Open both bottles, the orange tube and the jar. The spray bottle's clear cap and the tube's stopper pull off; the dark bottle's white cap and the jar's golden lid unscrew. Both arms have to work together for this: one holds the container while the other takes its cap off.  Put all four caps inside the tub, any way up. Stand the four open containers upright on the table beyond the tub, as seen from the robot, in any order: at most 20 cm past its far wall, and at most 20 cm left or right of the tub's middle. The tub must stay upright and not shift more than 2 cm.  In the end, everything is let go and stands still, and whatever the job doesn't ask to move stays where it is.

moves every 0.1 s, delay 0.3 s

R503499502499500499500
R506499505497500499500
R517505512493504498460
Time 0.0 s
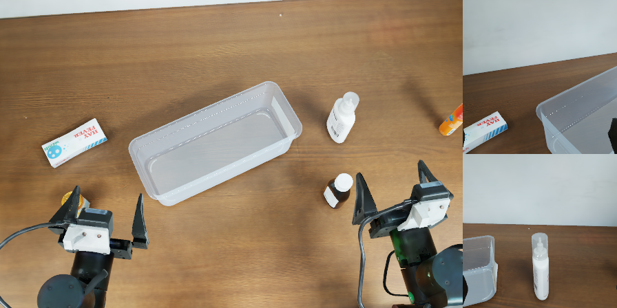C568 R561673312484506599599499516101 L449676304508506599599507492100

R526509517489506498460
R535512521487508498475
R540512523487508498493
R543514524489506498500
R546515524490504498500
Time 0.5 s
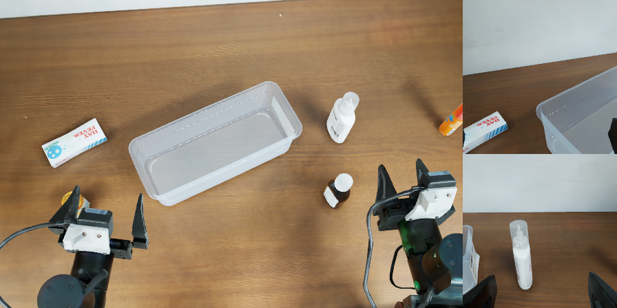C568 R568678316493517598600499507060 L449676304508506599599507492100

R548517523492502499500
R549517522495500499500
R553518522498500499500
R555520522499500500500
R546516525501499500500
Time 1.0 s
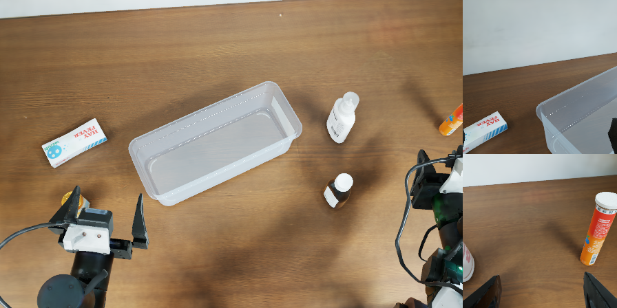C568 R590688325508535593600499492055 L449676304508506599599507492100

R536513529502498499500
R517508526503496499500
R505505520502496499500
R499501513502497500500
R500497510502497499500
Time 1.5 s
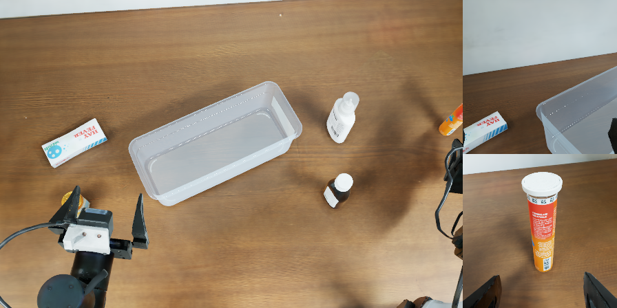C568 R609698334511538592599499488055 L449676304508506599599507492100

R501496508
R501496507
R501496507
R501496507
R500497505
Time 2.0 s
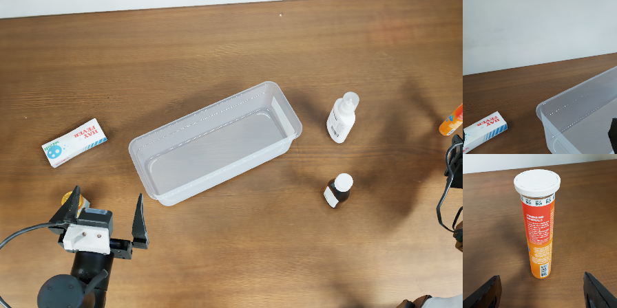C568 R610700336510537592599499489055 L449676304508506599599507492100

R499499503
hold
hold
hold
hold
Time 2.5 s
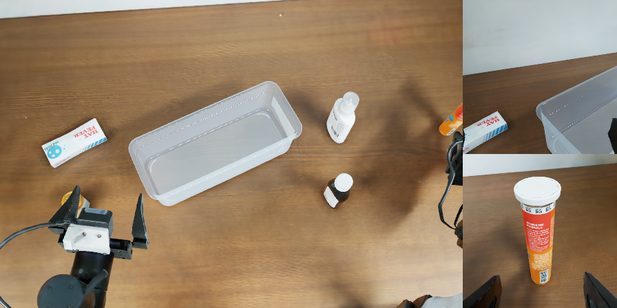C568 R610699338509536593600499491055 L449676304508506599599507492100

hold
R503501506500502500500
R506503511500503500500
R507507522500503500500
R508512528499504501500
R506514531499503502500
R507513529499503501500
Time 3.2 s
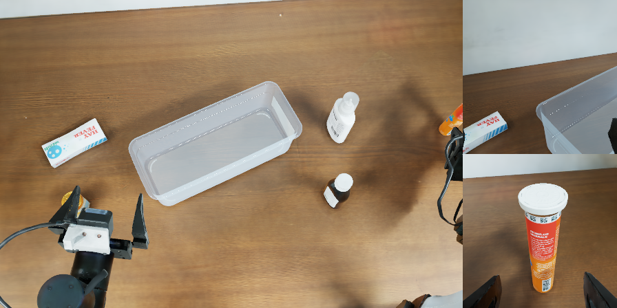C568 R610699341508535593600498493055 L449676304508506599599507492100

R507509520500504501486
R507506512500504501486
R506504505499504502468
R506503502499504502474
R504503500499504502487 L507492500500504503500
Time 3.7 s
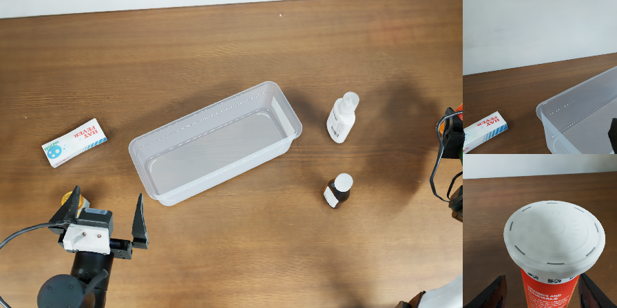C568 R610703353506534594600497494045 L449676304508506599599507492100

R504502500499503502487 L514484501499508505500
R501502500499501501487 L521476503498513508500
R498501500500499501490 L528466504498517510500
R496486500502494499490 L535460510496523511460
R494472499504488498490 L540458514493527512460
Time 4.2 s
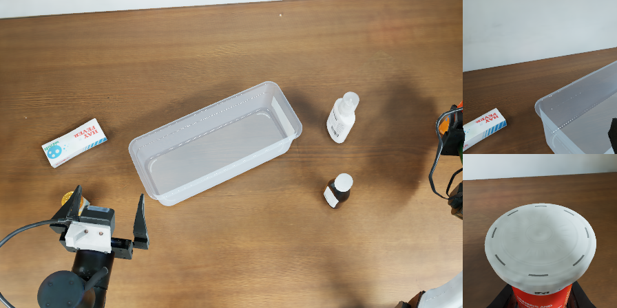C568 R611703354507534594600497494030 L450676304510510599599508489100

R469455505506477496490 L543459521491530511476
R448440510510468493490 L546458525493532510494
R430430516513461491490 L542459530494533508500
R418431517513456491490 L539461533495533506500
R414435515512455491490 L537463537497534502500
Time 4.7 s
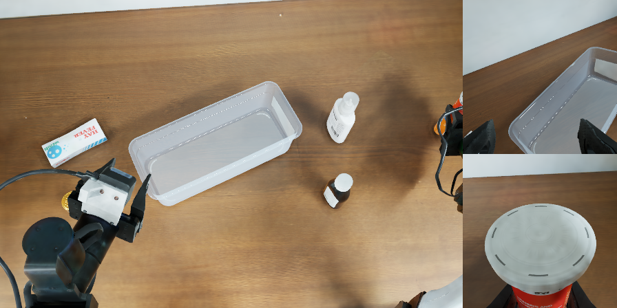C568 R606700354495536593600499506030 L460664311533528590591515462057

R415436514513454491490 L535464539498534500500
R417442514513455492490 L535467539500535497500
R418449515512456493490 L533466541503534495500
R416459508510457495490 L535470539504534493500
R413472501508458496490 L537473538505534492500
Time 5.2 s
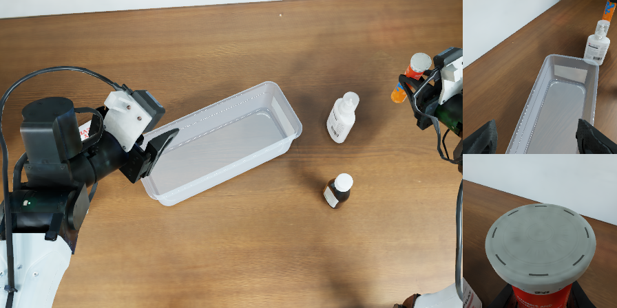C568 R576681362448532579582494557030 L473655329562545565569509428056

R411480490506460498490 L536478536506532491500
R410482485507461499490 L535482535508530490500
R412484481505464501490 L535487526507526490500
R414486480504466502490 L533491518506522491500
R429489481502472503490 L527494507504516492500
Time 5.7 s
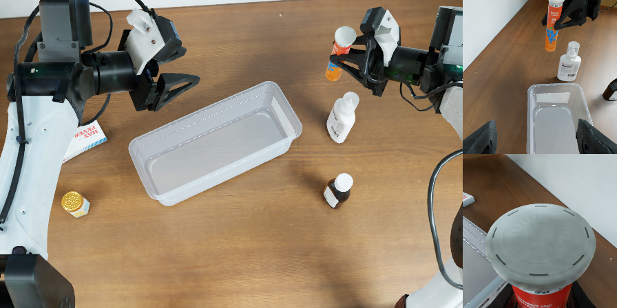C568 R540670364415535540540493592030 L483650348583543535539499408056

R443490484502478504490 L520496501503512494500
R459491487501484503490 L513495497502508495500
R469491488498488503490 L510493498502506495500
R482492492499492503490 L509493499502505496500
R492493496500495504490 L508494499502504496500
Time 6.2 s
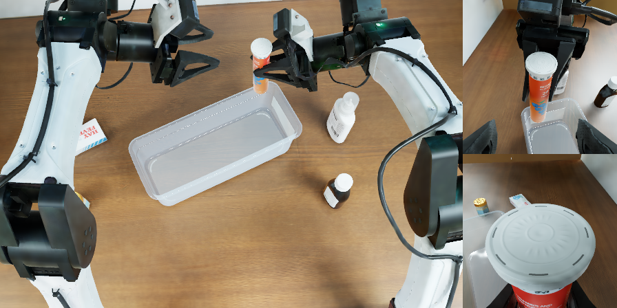C568 R508668357407537502500497600030 L491651355591538518521498402056

R498493497501497504490 L508495499502504496500
R499493498500498504490 L508496499501504497500
R500493497500498504490 L507497499501503497500
R500493497499498504490 L504498500
R500494498499499503490
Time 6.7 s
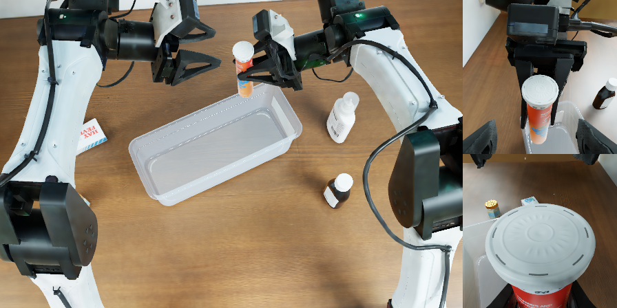C568 R503668355408538495493498600030 L492650355592536517519498402056

R499496499
R499498499
hold
hold
hold
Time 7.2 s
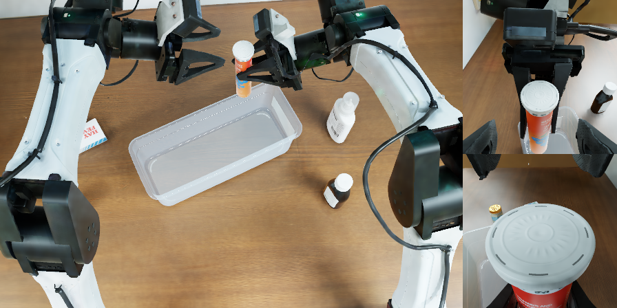C568 R502666354407535493492498600030 L493649355593534515516499401056

hold
hold
hold
hold
hold
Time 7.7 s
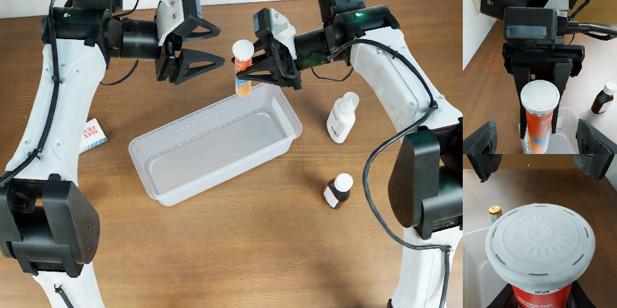C568 R502666355406535493492498600030 L493649355593534515516499401056

L504507503498498505500
L509514506495495509500
L522515505497495511500
L532512504499496511500
L527507503500497509491
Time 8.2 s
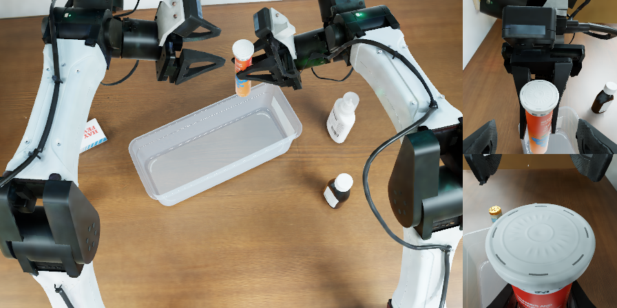C568 R502666355406535493492498600030 L494650355593535515516499401056

L518504503500497507491
L506501507501496505470
L501500507501496504474
L500499503500497502488
L500499502500498502489
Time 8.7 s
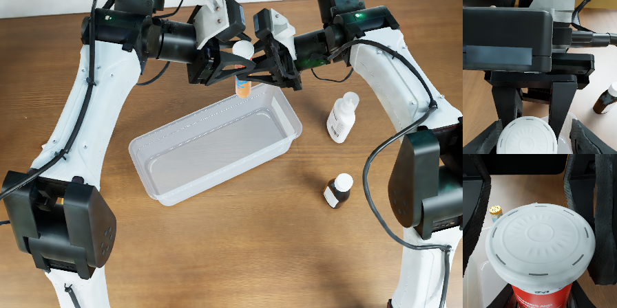C568 R502666354406535493492499600030 L505653355589543515517500401041

R501498500 L501499502501498502489
R501498500 L501499502
R500504498 L501496502
R500509497499499500490 L500493502
R504514497 L495485503502500500490
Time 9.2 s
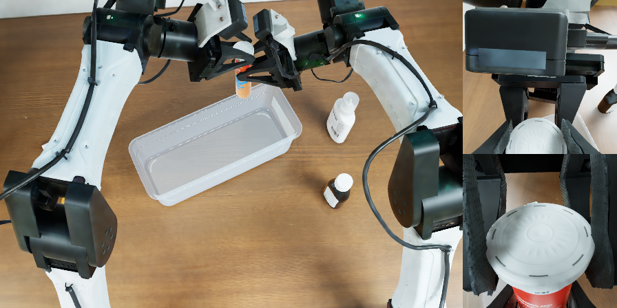C568 R502667355407535493492499600030 L505654356588545517519500402033

R509517499498500500490 L489477504503500498490
R507517499 L488473504505501497490
R507516501500500499490 L489467503506501497490
R506513503 L488471501506501497490
R505510503 L490485498501501498490
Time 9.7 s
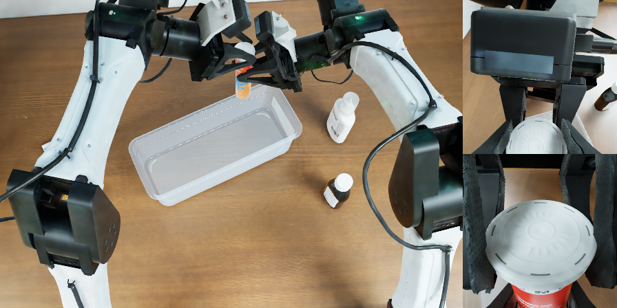C568 R502668354406534492491498600030 L505653356586548516519497402033

R505510503 L491495498
R505510503 L492495500
R505510503 L493496501
R504509503 L493498501
R502509501 L492498501
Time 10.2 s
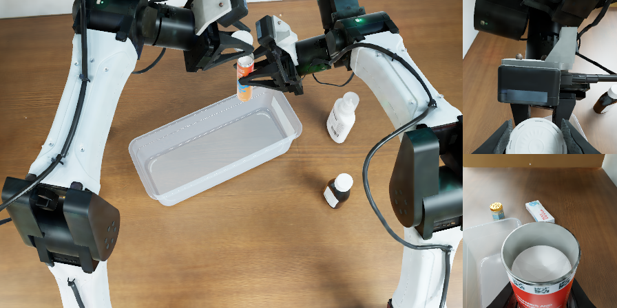C568 R503669354406534493491497600030 L504646355587547517519500402033

R500509501 L493498501
R500507500 L494498501
R500505500 L497499500
hold
hold
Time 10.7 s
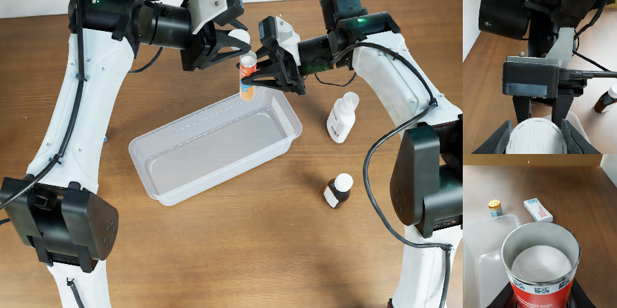C568 R504670355406534493491497600030 L503645356587546517519501402033

hold
hold
R502498512497504499490 L492510499500497506490
R505496525493508499490 L484520497501495512490
R501501545492512498490 L474539490498493520490
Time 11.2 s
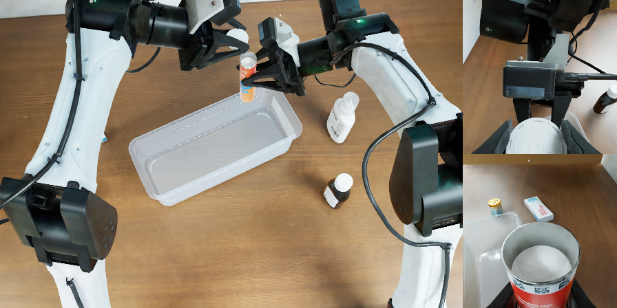C568 R504671355407535493492498600030 L502645355588545516518501402033

R495503561494515498490 L466551482495492526490
R473517561495514498490 L462555472494492532490
R455531555494513498490 L461558466494493535490
R439542546493512498490 L458561464494492537490
R429545540494513499490 L455562465494491538490
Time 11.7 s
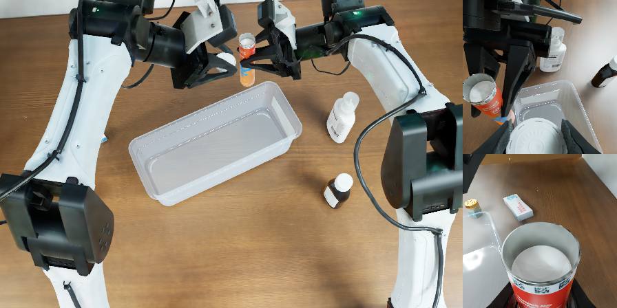C568 R504675369407536502502501600030 L496660352578561515523494403033

R431537534497514500490 L453562464495491538490
R437528532499515501490 L453560464495491538490
R456524524499514500490 L457563464494491537490
R470524517499512500490 L461566466493492536490
R484516511500510500490 L473560474494494531490
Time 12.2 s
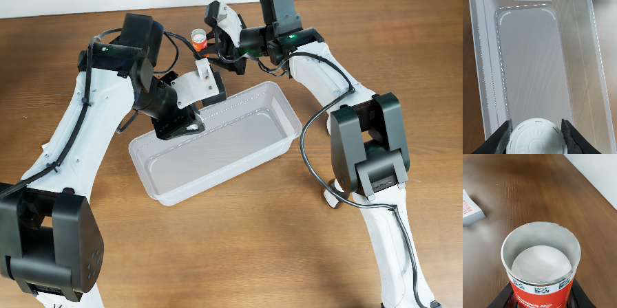C568 R479696384408537512514501599030 L481687337545589508534491406033

R494516508499509499490 L482555482496495526490
R498517506498507498529 L490544490497496520490
R499518504497506498529 L493533490497497516490
R499516503498505498519 L494518494500498511514
R499512502499503498500 L495511495501499508512
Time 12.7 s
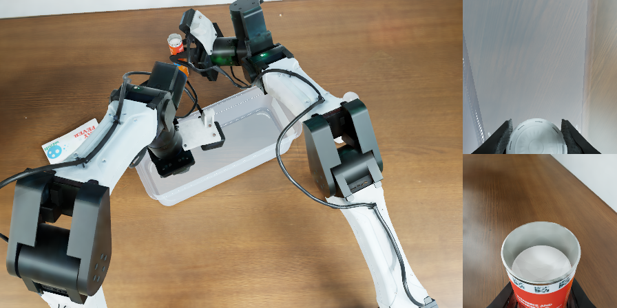C568 R468703388408535520522500598034 L472710328512599501542496409033

R507488504501503498500 L497508493500500505507
R516468507503504498500 L499507492499500504500
R532453498502505496500 L502494492501501498500
R547432494503507495500 L504481492502502492500
R561419486503509493500 L510453494508503482500
